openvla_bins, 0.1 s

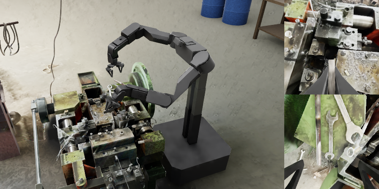R -216 -174 2081, 13 88 46, -65 43 -63, 99. L -242 110 1714, -59 79 17, -48 -51 71, 10. Camera 1155, 0 -83 -56

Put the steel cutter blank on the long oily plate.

128 128 128 128 128 128 255 123 125 138 127 136 134 0
